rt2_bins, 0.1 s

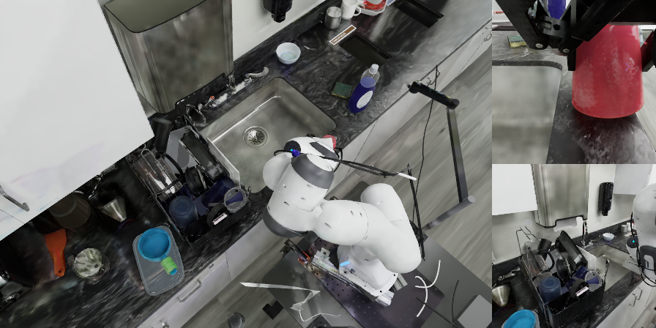R 373 -255 57, -2 -70 -71, -100 3 0, 64. Camera 46 510 1354, 34 -32 -89, -68 -73 0

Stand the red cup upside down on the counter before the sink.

0 128 128 128 129 128 128 186
